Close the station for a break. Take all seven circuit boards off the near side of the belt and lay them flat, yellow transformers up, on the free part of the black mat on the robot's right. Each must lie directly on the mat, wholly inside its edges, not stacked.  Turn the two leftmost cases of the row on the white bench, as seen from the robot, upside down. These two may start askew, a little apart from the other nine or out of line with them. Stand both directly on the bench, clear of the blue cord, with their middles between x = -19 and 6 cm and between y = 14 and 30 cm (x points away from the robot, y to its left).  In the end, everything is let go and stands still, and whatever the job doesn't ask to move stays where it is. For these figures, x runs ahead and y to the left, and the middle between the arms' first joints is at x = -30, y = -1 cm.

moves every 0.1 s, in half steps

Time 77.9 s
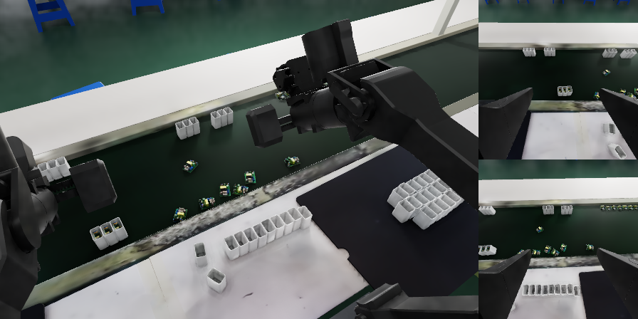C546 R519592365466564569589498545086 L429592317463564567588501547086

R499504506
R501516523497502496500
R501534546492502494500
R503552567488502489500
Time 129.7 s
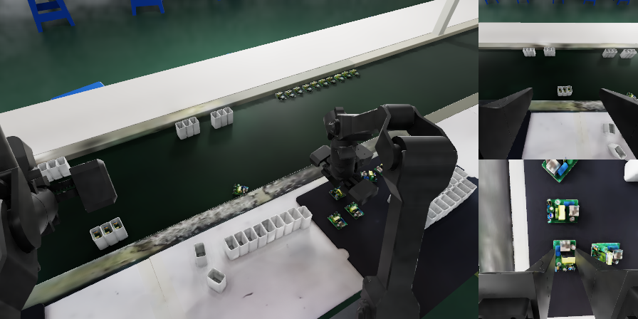C546 R571669382523597510552496414023 L429592317463564567588501547086

R500508500
R500506500
R500502500500500500518
R500500500500500500518
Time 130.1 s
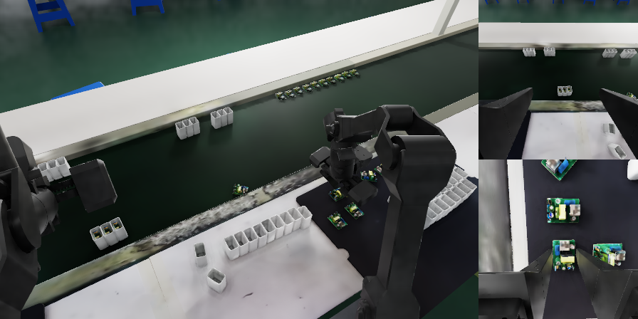C546 R571669382523597510552496414037 L429592317463564567588501547086

R500482500500500500511
R500464500
R483448502500500500507
R465444502498500499507
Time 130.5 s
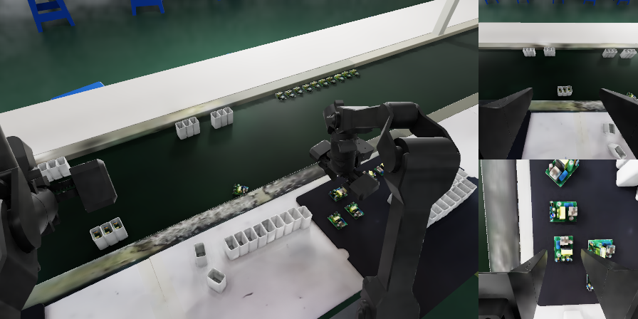C546 R568662382523597509552496415047 L429592317463564567588501547086

R473464504
R490488502
hold
hold
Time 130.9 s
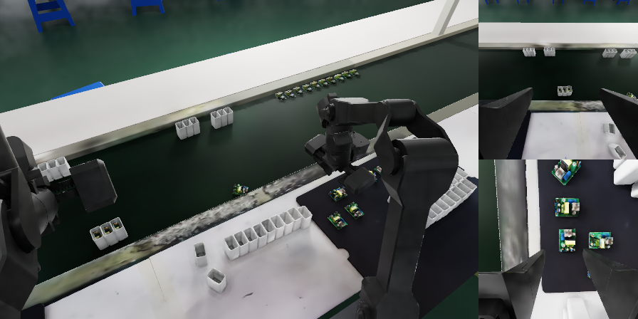C546 R566659382523597509551496414050 L429592317463564567588501547086

hold
R485502508500494500500
R441504525499476502500
R382508544495454504500
R327510549494434506500
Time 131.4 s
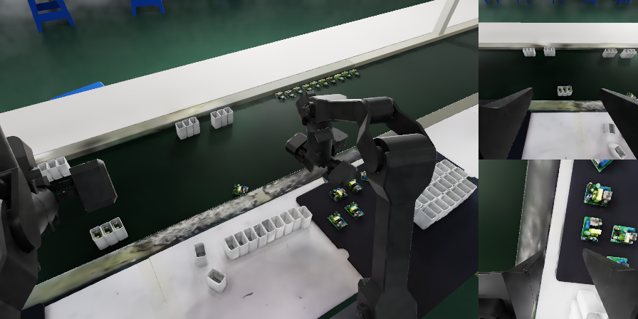C546 R550660388519597512569495428050 L429592317463564567588501547086

R293516535492424507500
R284522515493422505500
R296524492493428505500
R333520477494440503500
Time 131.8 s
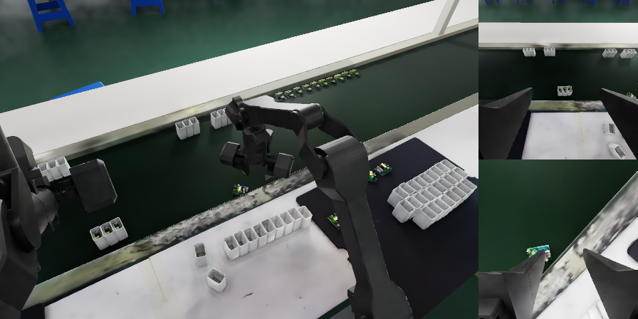C546 R509665390508599513596496472050 L429592317463564567588501547086

R396514479496462503500
R460506490499486502500
R494502499
hold
